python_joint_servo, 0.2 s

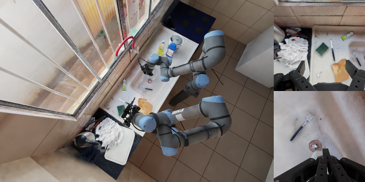R joints -59 -101 -123 -39 94 -31, 480 -128 162, 6 11 -99, 88 -48 0, 1. L joints -44 -54 -110 -85 70 39, 377 347 526, 48 0 -88, 3 -100 2, 88. Camera 268 392 1474, 15 -22 -96, -84 -55 0
right.servo_j([-1.032, -1.764, -2.151, -0.688, 1.641, -0.540])
right.gripper.move(0.001)
left.servo_j([-0.773, -0.950, -1.914, -1.482, 1.223, 0.686])
left.gripper.move(0.088)

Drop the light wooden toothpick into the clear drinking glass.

right.servo_j([-1.016, -1.623, -2.372, -0.335, 1.596, -0.066])
right.gripper.move(0.000)
